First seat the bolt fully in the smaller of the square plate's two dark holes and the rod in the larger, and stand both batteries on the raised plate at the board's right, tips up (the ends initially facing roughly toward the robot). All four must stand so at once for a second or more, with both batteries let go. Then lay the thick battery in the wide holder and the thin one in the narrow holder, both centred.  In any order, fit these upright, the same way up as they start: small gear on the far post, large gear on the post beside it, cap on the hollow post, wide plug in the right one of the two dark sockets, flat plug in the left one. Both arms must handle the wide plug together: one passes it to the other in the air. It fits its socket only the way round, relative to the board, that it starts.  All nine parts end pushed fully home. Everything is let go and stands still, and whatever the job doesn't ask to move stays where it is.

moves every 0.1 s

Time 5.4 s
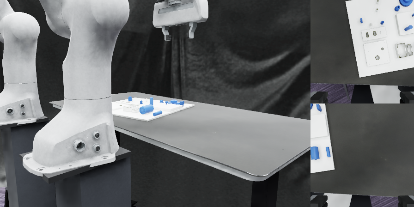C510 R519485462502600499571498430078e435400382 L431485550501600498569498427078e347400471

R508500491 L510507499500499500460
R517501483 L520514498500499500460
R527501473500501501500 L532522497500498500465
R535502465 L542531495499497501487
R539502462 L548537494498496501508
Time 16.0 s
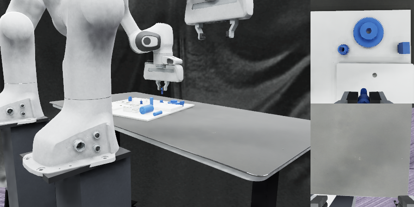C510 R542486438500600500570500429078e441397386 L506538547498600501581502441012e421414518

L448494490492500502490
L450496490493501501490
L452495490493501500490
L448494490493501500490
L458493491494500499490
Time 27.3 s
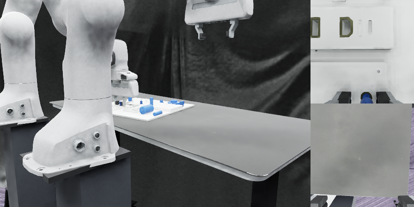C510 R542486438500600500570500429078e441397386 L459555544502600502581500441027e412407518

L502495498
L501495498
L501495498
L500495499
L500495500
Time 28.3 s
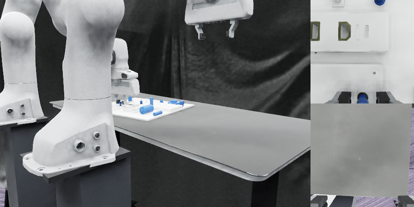C510 R542486438500600500570500429078e441397386 L460553544503600503581499442027e411407517

L497500498
L497500498
hold
hold
hold
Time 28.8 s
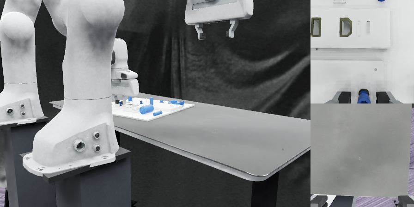C510 R542486438500600500570500429078e441397386 L460554543502600502582499442027e410406517

hold
hold
hold
L501490500
L501480500
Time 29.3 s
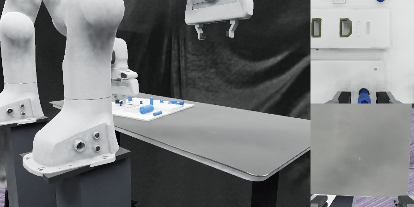C510 R542486438500600500570500429078e441397386 L460553543502600502581499441027e410406517

L515471499
L528466497
L540470496
L549478496500500500500
L551487496
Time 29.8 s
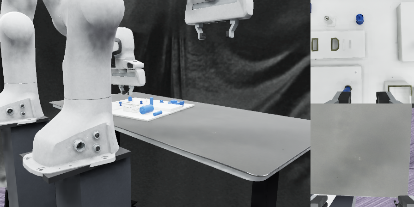C510 R542486438500600500570500429078e441397386 L469542542503600502580499440027e404402512

L554494495499498502500
L555498495498498502500
L554502496498498502500
L552507498498497501500
L546511499499497501500
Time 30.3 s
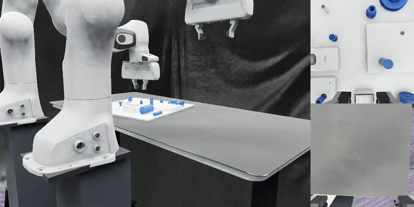C510 R542486438500600500570500429078e441397386 L484535539502600501579499439027e407403510

L541514500499497502500
L535514501499497502500
L529514502499497502500
L522517503500497501500
L517520503500497501500
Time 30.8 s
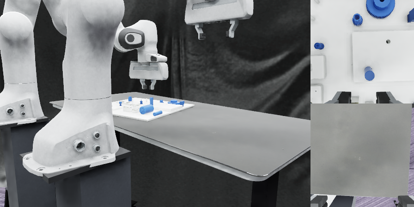C510 R542486438500600500570500429078e441397386 L492535538501600500579499439027e411405511

L514522503500497501500
L513524503
L513524503
L513524503
L514521504501497499500
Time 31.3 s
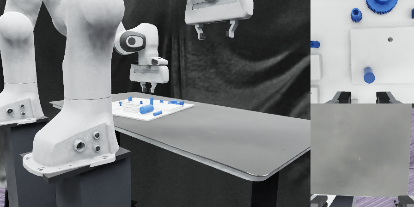C510 R542486438500600500570500429078e441397386 L492539538499600498579500439027e414407513

L514518504501497499500
L513515505502497499500
L513514505502497499500
L512513505502498499500
L512513505
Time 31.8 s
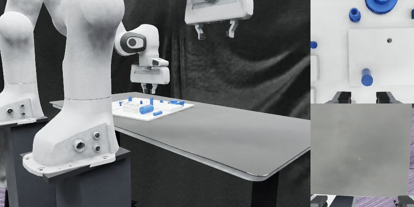C510 R542486438500600500570500429078e441397386 L494540538500600498580499440027e415408513

L510513505
L506512505
L503508504
L501503503
L499498502
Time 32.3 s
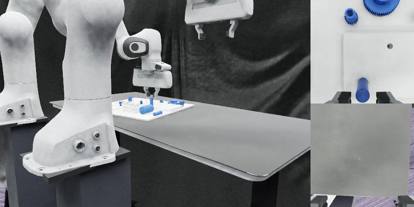C510 R542486438500600500570500429078e441397386 L496544539500600499581499441027e419411514

L498496500
L498495500
L497496499
L497496499
L497496499
L497496499
L497496499
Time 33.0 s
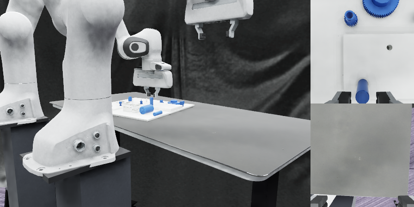C510 R542486438500600500570500429078e441397386 L497544539500600500581500441027e419411514

L497496499
L496497499
L496499498
L496500498
L497500499
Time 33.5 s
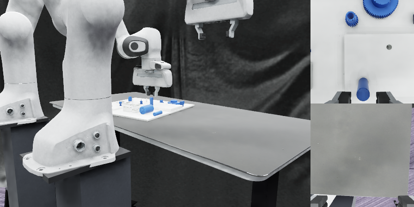C510 R542486438500600500570500429078e441397386 L496543539500600500581500441027e418410514

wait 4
L500505500
L500509500
L500512500
L501514500
L503514501
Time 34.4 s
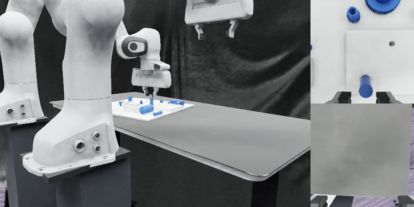C510 R542486438500600500570500429078e441397386 L495544539499600500581500441027e418410514

L504516502
L505518502
L506518502
L506518502
L507517503
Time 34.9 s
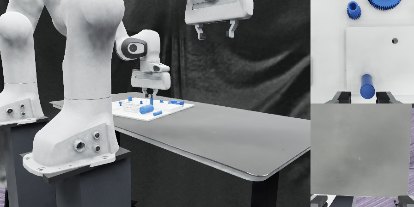C510 R542486438500600500570500429078e441397386 L494546538499600500581501441027e419411514

L507515503
L508513503
L508512503
L508512503
L508512503
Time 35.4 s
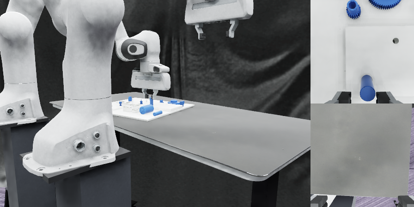C510 R542486438500600500570500429078e441397386 L494546538499600500581501441027e419411514

L507511503
L507509503
L506505502
L505501501
L503498500
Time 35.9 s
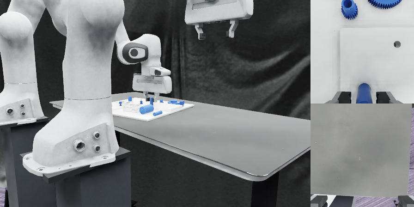C510 R542486438500600500570500429078e441397386 L496550539500600500581500441027e422414516

L501497500
L499497500
L497498500
L497498500
L497498499
L497498499
L497498499
L497498499
L497498499
L497498499499500500473
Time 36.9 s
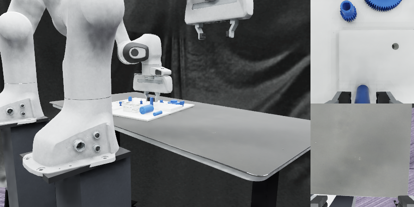C510 R542486438500600500570500429078e441397386 L496550539500600500581500441027e422414516

L497498499499500500473
L498498499500500500485
L498498499500500500485
L498498499500500500485
L498497499
L498495499
L498494499
L498494499
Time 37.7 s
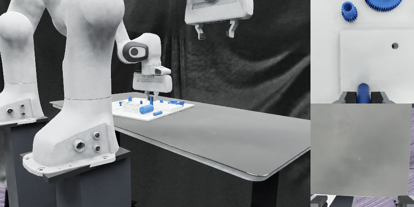C510 R542486438500600500570500429078e441397386 L496549539500600500581500441015e422413515

L499493499
L499492499
L499490499
L499489499
L497478499
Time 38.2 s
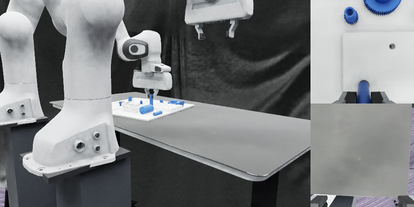C510 R542486438500600500570500429078e441397386 L496546539500600501581500441015e419411514

L495469499
L481472500498500501490
L467479501497499501490
L455488501495500501490
L464495500495500500490
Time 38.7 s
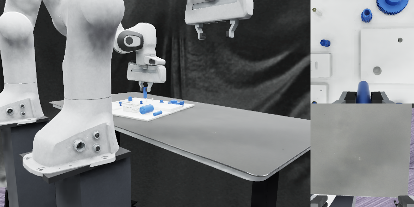C510 R542486438500600500570500429078e441397386 L487538540497600500581502441015e412405512

L463498499495500500490
L463499499495500500490
L459500498494500499490
L467500499495500499490
L465499500496500498490
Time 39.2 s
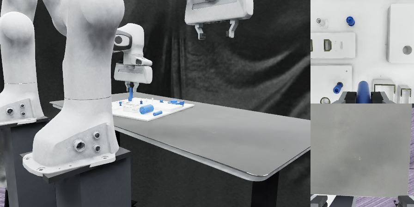C510 R542486438500600500570500429078e441397386 L472539541493600496581503441015e404401511

L464498500496500498490
L460499500496501498490
L469498500496501497490
L468498501497500497490
L469499502497500497490
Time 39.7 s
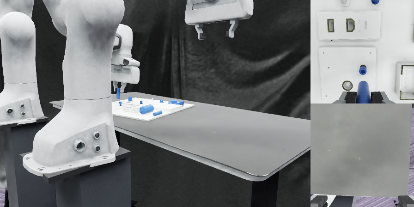C510 R542486438500600500570500429078e441397386 L457539541490599492581503441015e398399509

L470499502497500498490
L474500502497500497490
L484505503498500497490
L492509503499500496490
L498512503499500496490
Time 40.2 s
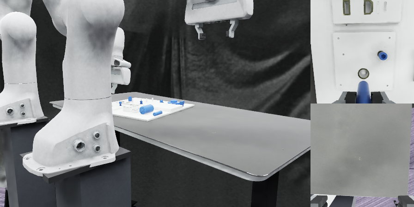C510 R542486438500600500570500429078e441397386 L448540540489599490581502441015e394397508

L502513504499500496490
L503515504499500497490
L505513505499499497490
L505515506
L506515506
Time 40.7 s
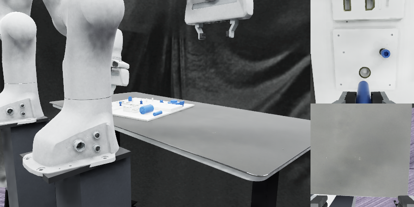C510 R542486438500600500570500429078e441397386 L447541540490599490580502441015e395397509

L506516506
L506516506
L507515506
L507514506
L507513506
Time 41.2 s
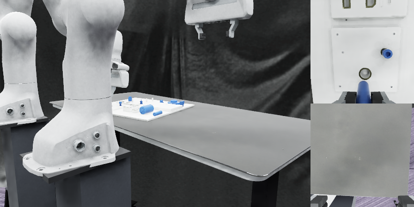C510 R542486438500600500570500429078e441397386 L446543539490599490581502441015e396398510

L507512507
L507512507
L507511507
L508511507
L508511507
L508510507
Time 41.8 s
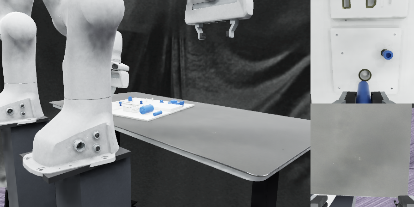C510 R542486438500600500570500429078e441397386 L447544540491599490581501441015e397399511

L507510506
L506508505
L505505503
L504502502
L502499500
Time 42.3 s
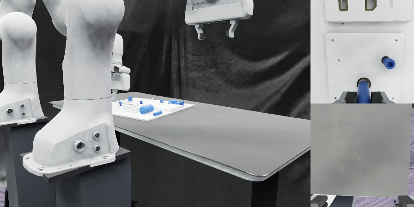C510 R542486438500600500570500429078e441397386 L448547541492599489581499441015e400400513

L500497499
L499497499
L499497498
L499497498
L499497498
L499497498
L499497498
L499497498
L499498498
L498499498
L498499498
L498500498
L498501498
L498501498
L498502498
L498502498
L498502498
L498503499
L498503499
L499503499
L499502499
